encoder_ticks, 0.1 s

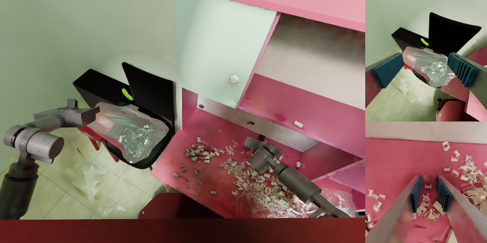R joints 116 -90 54 44 -13 -52 -113, 436 -379 21, 45 -21 -87, -43 -91 0, 25. L joints -87 -86 111 -127 14 77 -20, 468 373 291, 74 0 -67, 1 -100 1, 74. Torso joints 193. Base. Camera 60 -1 845, 54 -1 -84, -1 -100 0
3373,1023,2666,2551,1895,1461,762,25,1063,1074,3308,604,2205,2925,1815,74,193,0,0,2048

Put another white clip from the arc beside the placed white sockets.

3374,1021,2665,2536,1892,1473,768,25,1063,1074,3308,604,2205,2925,1815,74,193,0,0,2048
